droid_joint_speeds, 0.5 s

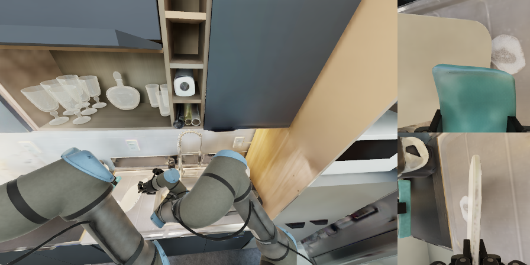R joints -36 -132 -106 12 110 72, 468 314 350, 13 72 -69, -12 -68 -73, 10. L joints -45 -118 -96 -71 77 -126, 528 515 352, -4 -32 -95, 14 94 -32, 67. Camera 27 9 1157, 79 -8 -61, -8 -100 3

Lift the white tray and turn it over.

[-0.03, -0.54, 0.12, 0.89, 0.15, 0.15, 1.00, 0.00, 0.00, 0.00, 0.00, 0.00, 0.00, 0.69]
